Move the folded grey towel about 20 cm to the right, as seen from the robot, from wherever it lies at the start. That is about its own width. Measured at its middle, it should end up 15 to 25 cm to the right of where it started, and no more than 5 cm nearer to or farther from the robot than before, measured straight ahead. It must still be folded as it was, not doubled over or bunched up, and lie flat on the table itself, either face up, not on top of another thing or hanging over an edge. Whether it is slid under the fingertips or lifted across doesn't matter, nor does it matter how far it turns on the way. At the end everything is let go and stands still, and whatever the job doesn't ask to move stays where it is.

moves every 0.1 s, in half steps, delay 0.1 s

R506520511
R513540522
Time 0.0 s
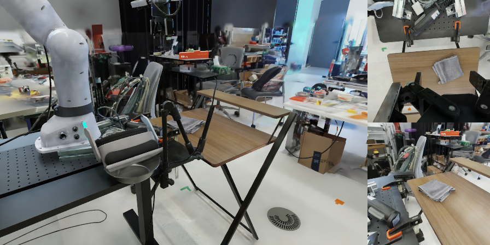C522 R479515497501600503445498583088e381433426

R520564537
R524580546
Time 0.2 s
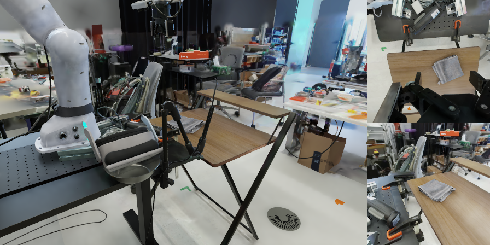C522 R480518498501600503444498583088e382433427

R525588552
R519568543
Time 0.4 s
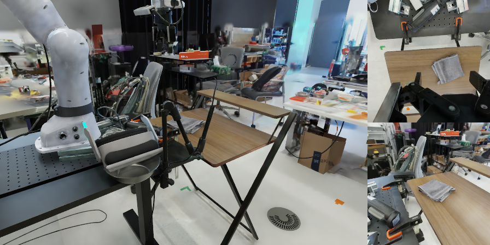C522 R482523501502600503444498583088e386432429

R519566543
R522566547
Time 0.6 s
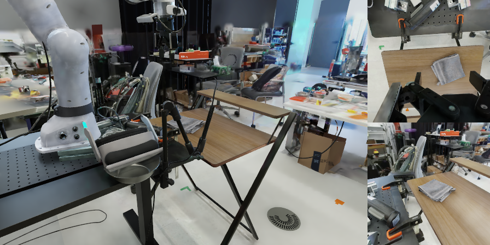C522 R483529504501600503443499582088e390430432

R523574552500504502500
R517560543
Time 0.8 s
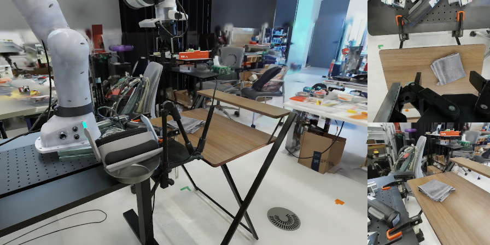C522 R485534506501600503443499582088e393429435

R519566545
R522568549
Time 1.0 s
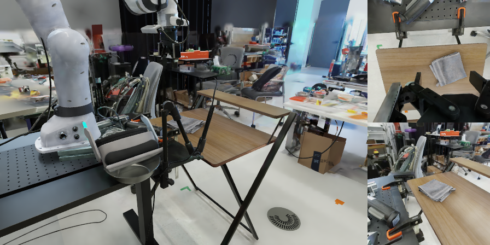C522 R486539509501600502443499582088e398429439

R528574556
R522558549
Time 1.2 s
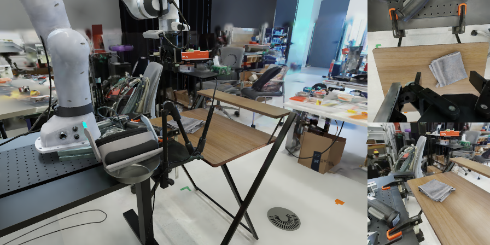C522 R487544511501600502443499582088e402428442

R525560550
R527564554500504502500
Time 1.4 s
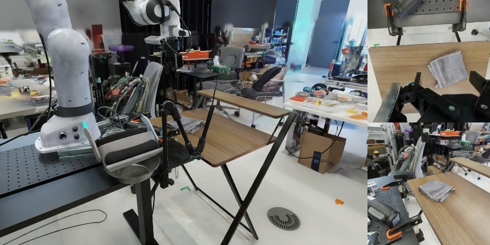C522 R488550514501600502443499582088e406428445

R533572559
R527558552
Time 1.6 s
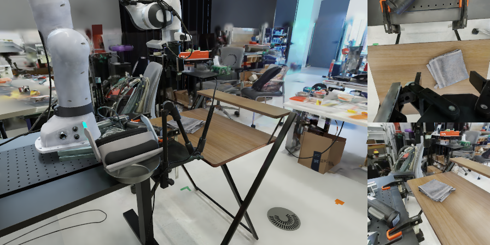C522 R489554516501600502443499582088e410429449

R529562553
R532566555
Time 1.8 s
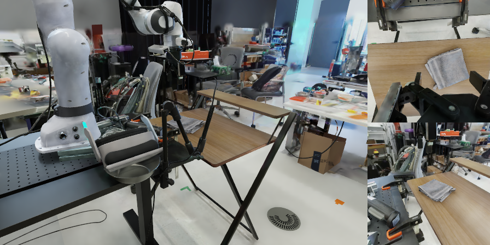C522 R491559519501600502443499582088e415430453

R534574558498504500500
R529560549
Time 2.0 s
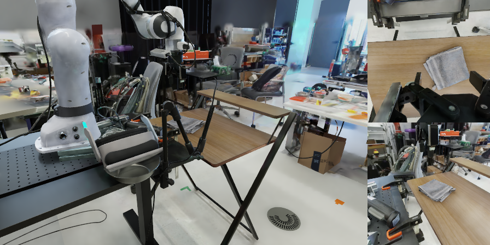C522 R492564522501600502443499582088e419431456

R531566551
R534570554
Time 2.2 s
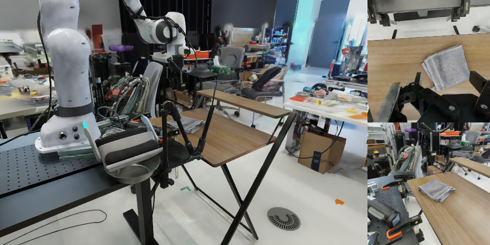C522 R493569525500600502444499583088e424433460

R536576558
R532562548
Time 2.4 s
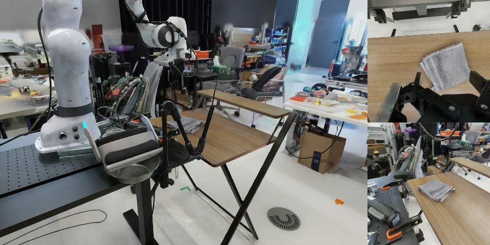C522 R495574528500600501444499583088e428435464

R533566550
R535570552
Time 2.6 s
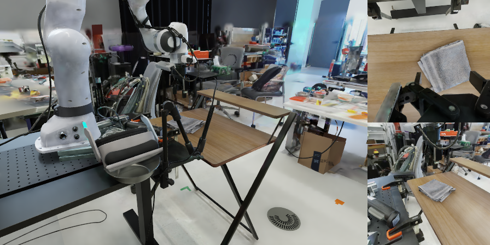C522 R496579531500600501444499583088e432437468

R538578555
R532564548
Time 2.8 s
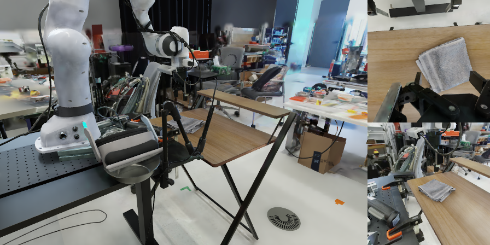C522 R498584533500600501444499583088e435440472

R532566548
R532564548
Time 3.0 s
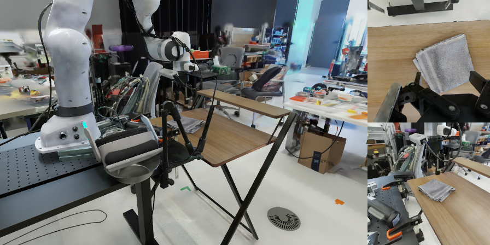C522 R499589536500600501444499583088e439444475

R532560546
R531556543498502498500
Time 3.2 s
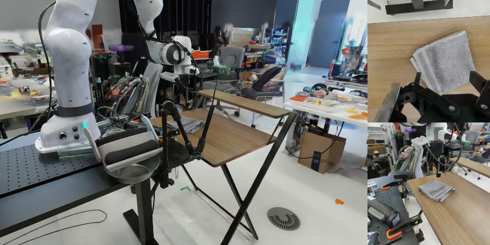C522 R500593539499600501444499583088e442447478

R530548537
R527540533
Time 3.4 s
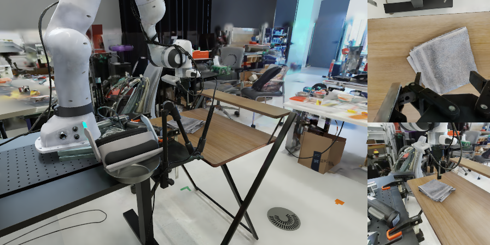C522 R501597541499600501444499583088e444450481

R526532529
R525524523
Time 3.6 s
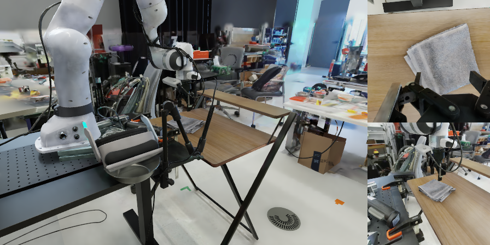C522 R502600543499600500444499583088e446452483

R522520520
R522518518
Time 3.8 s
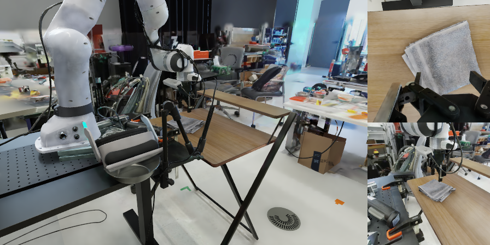C522 R503602544499600500444499583088e447454484

R522518518
R520518518
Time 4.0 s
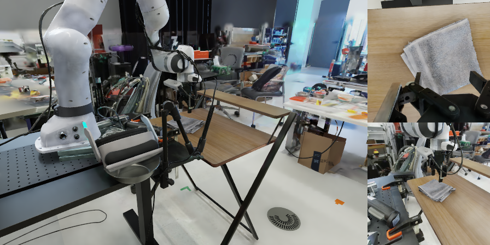C522 R503603545499600500444499583088e448455485

R519514514
R517510511
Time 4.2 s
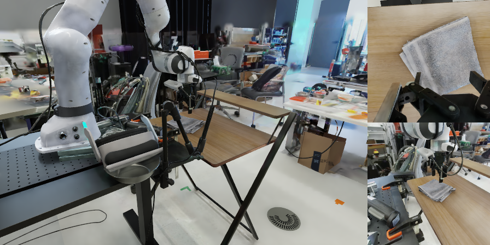C522 R503604546499600500444499583088e449456485

R516504509
R516502507
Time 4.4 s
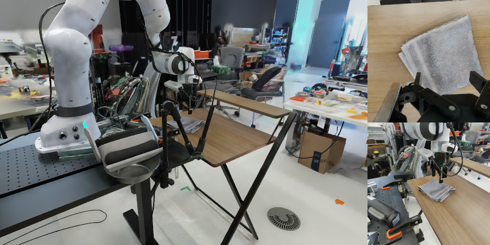C522 R504605546499600500444499583088e449457486

R516500507
R515500505
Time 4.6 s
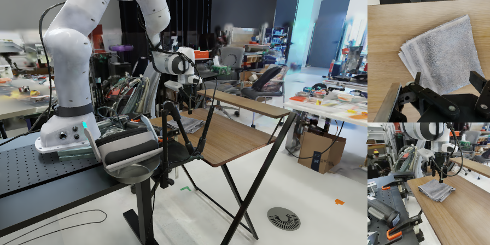C522 R504605546499600501444499583088e449457486

R511500504
R507502503
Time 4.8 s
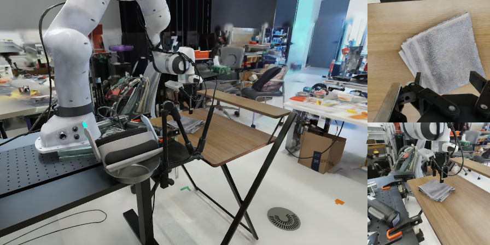C522 R505605547500600500444499583088e449457486

R502502502
hold
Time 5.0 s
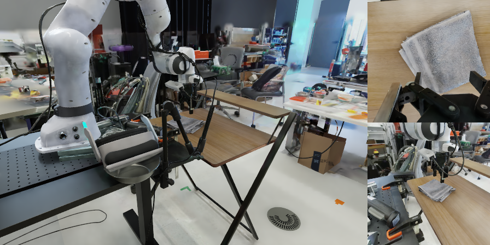C522 R505605547500600500444500583088e449458487

hold
hold
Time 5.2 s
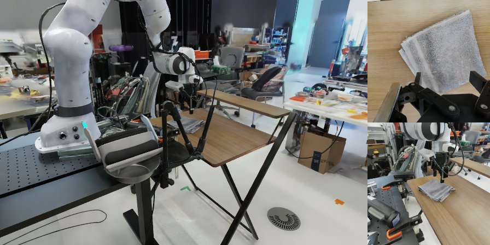C522 R505606547500600500445500583088e449458487

hold
R493522504
R483546508
R478574511
R476592511
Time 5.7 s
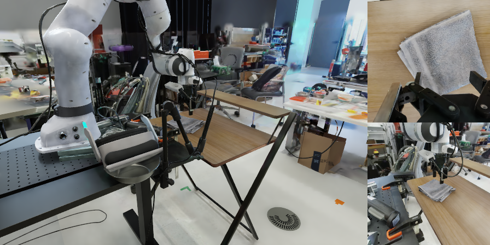C522 R504608547500600500445500583088e450459488

R486588509
R495576507
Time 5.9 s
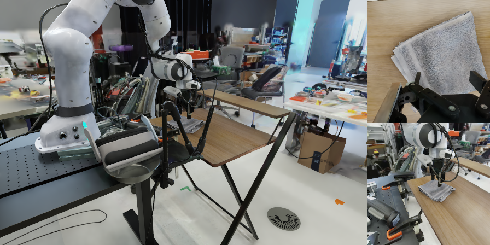C522 R502615548500600500444500583088e451463491

R505552505
R509536506
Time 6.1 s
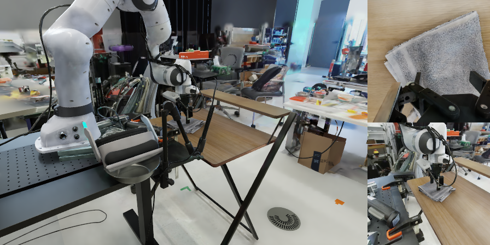C522 R501621548500600500444500583088e452467493

R507520505
R505512505
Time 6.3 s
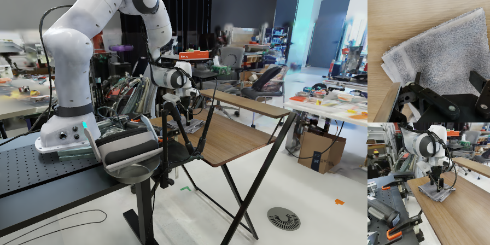C522 R501623548500600500444500583089e453469494

R509510494
R513510483
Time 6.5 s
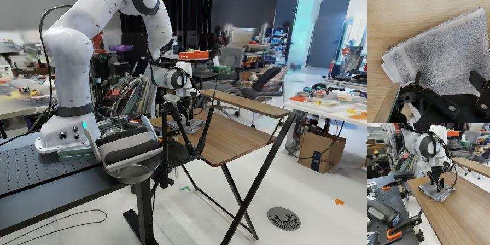C522 R502623549500600500444500583089e453469494

R526510458
R538510435
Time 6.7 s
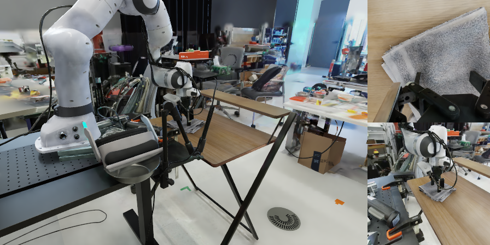C522 R503623548500600500445500583089e454469494

R546510415
R547510402
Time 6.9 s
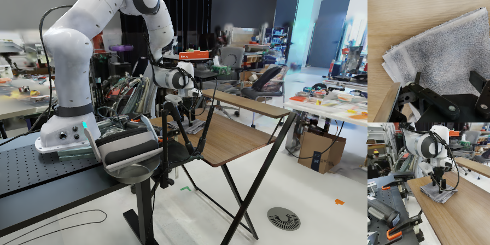C522 R506623545501600500446501584089e455469492

R541508402
R535508401
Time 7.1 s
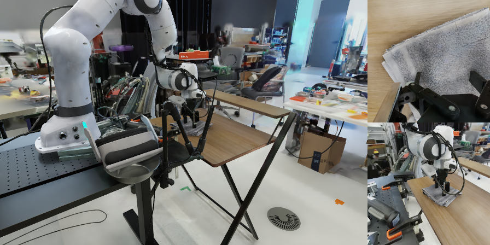C522 R511624539502600500446501584089e457469490

R528506400501496504500
R523504403501494504500
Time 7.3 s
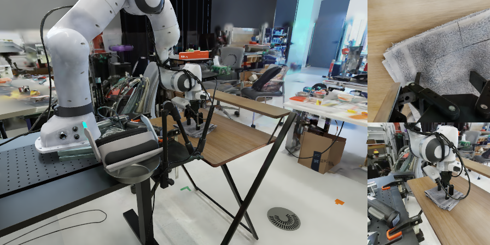C522 R516624533502600500447501585089e460470487

R522504399501494504500
R524502399501494504500
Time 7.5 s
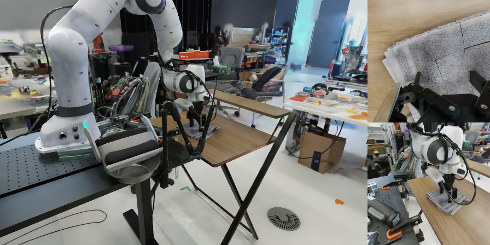C522 R519624527502600500447501585089e462469484

R521502404501494504500
R523500403501494504500
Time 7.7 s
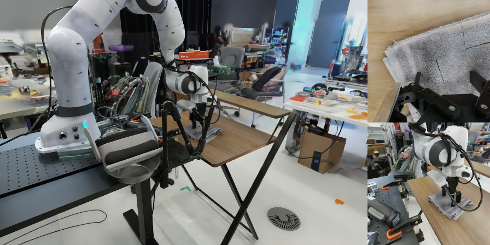C522 R523625520502600500447501584089e464469481

R523500405501494504500
R514500421501496506500
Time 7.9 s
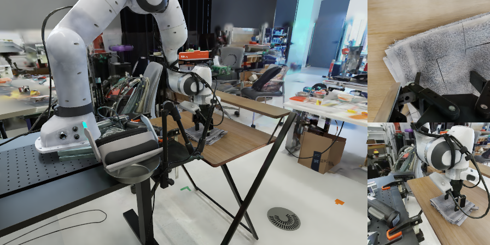C522 R526625514502600499446502584089e465469478

R506500438501496506500
R492488461501494506500
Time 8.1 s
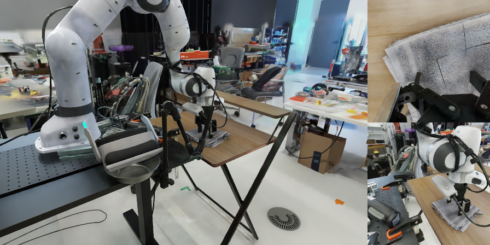C522 R529625508502600499447502585089e467469475

R483476479501494506500
R478442490501494506500
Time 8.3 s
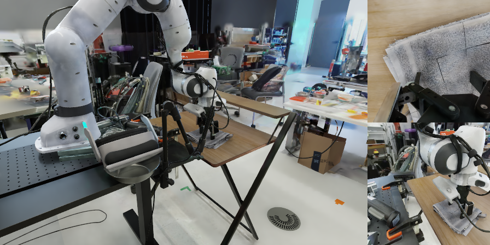C522 R531625506502600499447502585089e467469473

R476410493501494506500
R474376493501494506500
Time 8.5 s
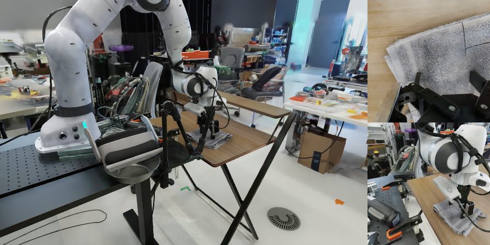C522 R531623506502600499447502585089e467468473

R472352492503494505500
R469356490503494505500
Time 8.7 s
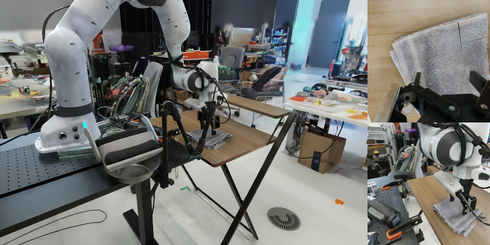C522 R532616506502600499447502584089e464464471

R465370487503496505500
R462412485501496506500
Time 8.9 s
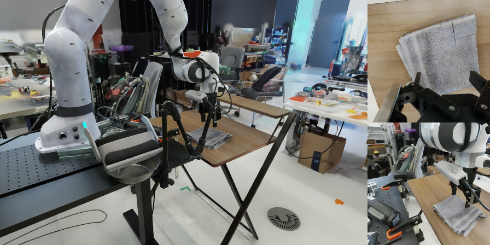C522 R533606506503600499446502584089e460457469

R461448488502496508500
R463476489502496508500
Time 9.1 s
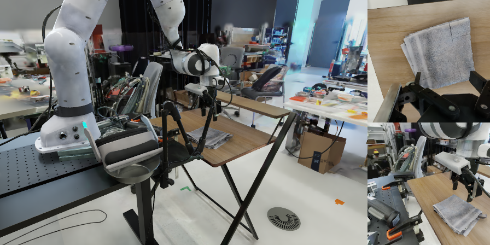C522 R532599506503600499446503584089e457453468

R465490491504496507500
R470492492503496505500
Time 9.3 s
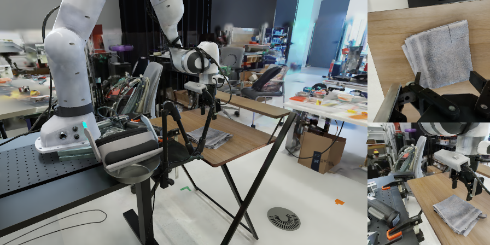C522 R531598505503600498446503584089e456452467

R474490495503496505500
R479486496503496504500
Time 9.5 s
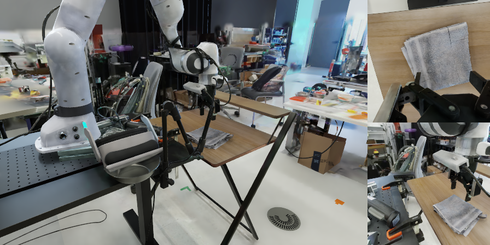C522 R530599505501600499446502584089e456452467

R485486497
R491488498
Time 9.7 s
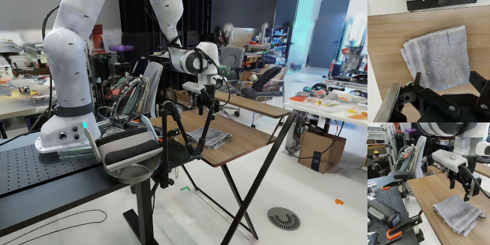C522 R529598505501600499445501584089e455451466

R496494499
hold
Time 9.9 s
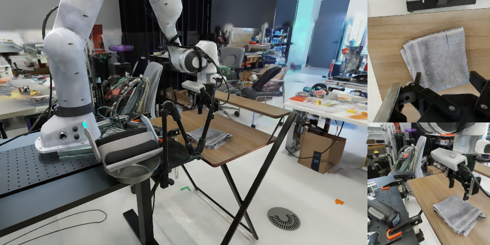C522 R528597504500600500445500583089e454450465

hold
R502506502
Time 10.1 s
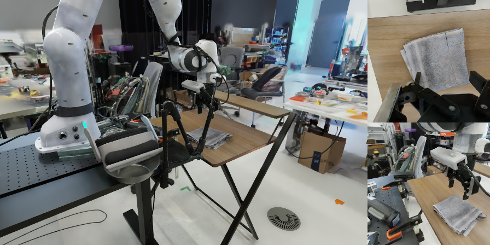C522 R528596504500600500444500583089e454450465

R502504502
R504504501
R504504501
R504504501
R504504501
R504504501
R504504501
R504504501
R504504501
R504504501
R505502503
